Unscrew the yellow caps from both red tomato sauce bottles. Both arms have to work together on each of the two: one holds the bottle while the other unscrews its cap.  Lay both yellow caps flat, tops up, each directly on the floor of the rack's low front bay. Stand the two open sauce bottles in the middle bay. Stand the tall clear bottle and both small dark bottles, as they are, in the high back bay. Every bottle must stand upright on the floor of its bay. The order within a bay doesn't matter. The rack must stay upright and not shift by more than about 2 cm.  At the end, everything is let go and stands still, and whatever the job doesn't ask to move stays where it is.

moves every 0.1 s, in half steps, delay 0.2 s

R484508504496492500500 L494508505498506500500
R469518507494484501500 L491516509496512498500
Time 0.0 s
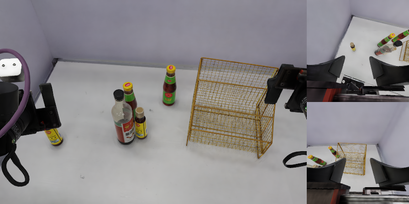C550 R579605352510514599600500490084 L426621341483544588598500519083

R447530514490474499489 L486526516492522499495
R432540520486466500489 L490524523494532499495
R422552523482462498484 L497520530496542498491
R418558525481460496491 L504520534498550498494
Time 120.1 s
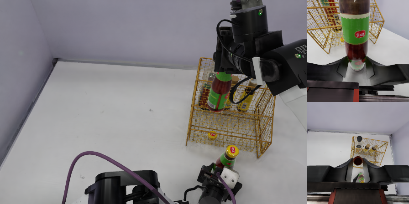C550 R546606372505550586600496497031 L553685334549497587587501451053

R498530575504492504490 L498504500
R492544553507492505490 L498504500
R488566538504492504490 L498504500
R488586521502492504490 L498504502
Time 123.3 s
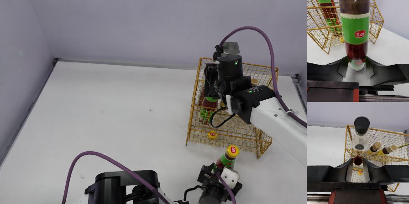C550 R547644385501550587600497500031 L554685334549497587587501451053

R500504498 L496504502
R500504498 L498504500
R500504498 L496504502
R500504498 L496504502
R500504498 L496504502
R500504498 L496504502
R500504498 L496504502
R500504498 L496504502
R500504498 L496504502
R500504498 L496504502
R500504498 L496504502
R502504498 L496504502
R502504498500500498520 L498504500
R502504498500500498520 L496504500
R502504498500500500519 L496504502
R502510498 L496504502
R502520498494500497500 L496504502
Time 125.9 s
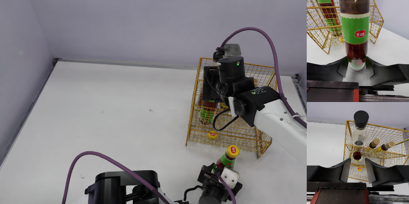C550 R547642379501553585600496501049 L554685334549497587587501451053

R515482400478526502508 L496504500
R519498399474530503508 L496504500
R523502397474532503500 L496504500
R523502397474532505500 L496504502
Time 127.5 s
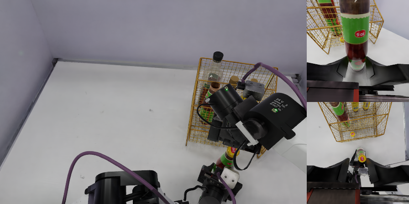C550 R549642334521580556595498468059 L554685334549497587587501451053

R512496466494510501500 L496504500
R510498467494510499500 L496504502
R510500467492508499500 L496504500
R511502469492508499500 L496504502
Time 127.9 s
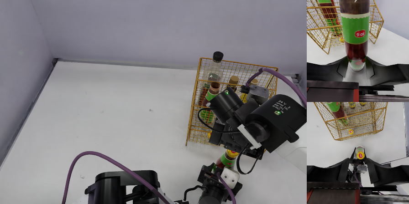C550 R550642330521581554593499464059 L554685334549497587587501451053

R513500474494506499500 L496504500
R512500479494504499500 L496504500
R510500481494504497500 L496504500
R508502483494502497500 L496504500
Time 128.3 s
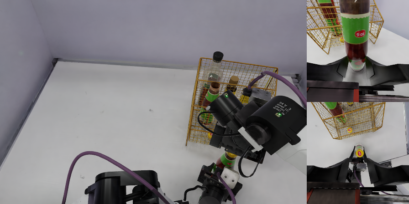C550 R550642328522582552592500462059 L554685334549497587587501451053

R508502483494502497500 L496504502
R506502485494502497500 L496504502
R507500487496502496500 L496504500
R505500491 L496504500
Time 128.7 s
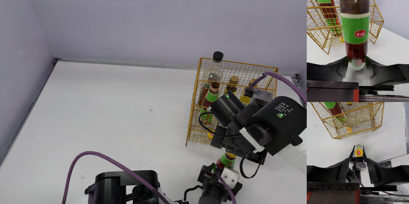C550 R550642327523583552592499461059 L554685334549497587587501451053

R502498496 L496504500
L496504502
R498496502 L496504502
R498496504 L496504502
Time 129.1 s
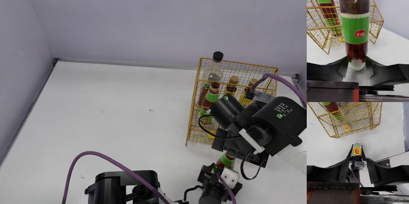C550 R551643325524584550592497461059 L554685334549497587587501451053

R498496504 L496504500
R499496506 L496504500
R498496504 L496504502
R498496504 L496504500
R500498504 L496504500
R500498504 L496504502
L496504500
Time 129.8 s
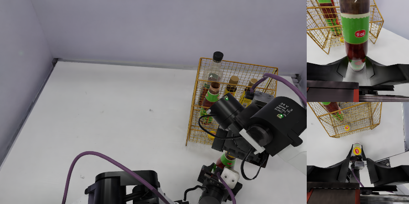C550 R551642325524583550592497461059 L554685334549497587587501451053

L496504500
L496504500
L496504502
L496504502
R504512514 L496504500
R506522519 L496504502
R506526519 L496504500
R510536517 L496504500
R509536513496498496500 L496504500
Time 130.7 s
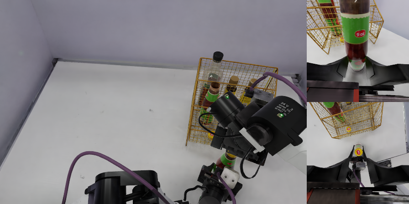C550 R551642327523583551592499460059 L554685334549497587587501451053

R509536511496498496500 L496504500
R509534509494498499500 L496504500
R507534507494498499500 L496504500
R507534505494498499500 L496504502
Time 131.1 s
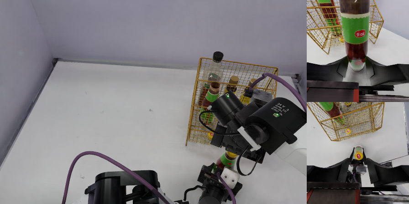C550 R552645330524582552592499460059 L554685334549497587587501451053

R504536504494496499500 L496504500
R504532500494496499500 L496504502
R504526498494496501500 L496504500
R502522496492496501500 L496504500
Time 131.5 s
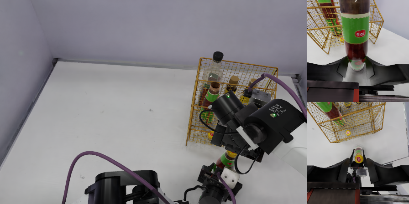C550 R552647332524582552592498460059 L554685334549497587587501451053

R501520494492498501500 L496504500
R501520492492498501500 L496504500
R501520490492498501500 L496504500
R501518490492498501500 L496504500
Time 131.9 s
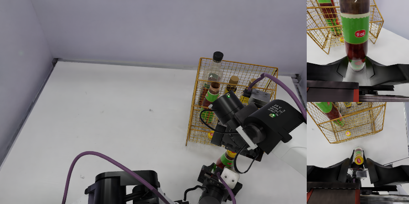C550 R553648333524582553592498460059 L554685334549497587587501451053

R499512494 L496504502
R500504496 L496504502
L496504500
L496504500
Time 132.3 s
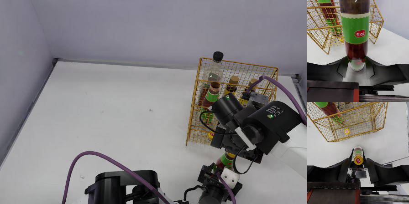C550 R553650332524583550592498461059 L554685334549497587587501451053

L496504500
L496504500
R502500500502500500460 L496504502
R502500500502500500460 L496504502
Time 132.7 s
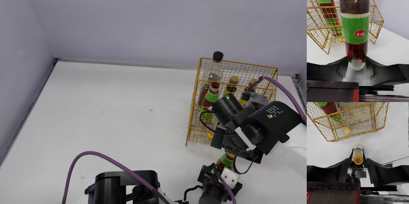C550 R553651331523584550592498461059 L554685334549497587587501451053

R502498500502500500460 L496504500
R498498502502500500467 L498504500
R498498502502500500467 L496504500
R500498502502500500467 L496504500
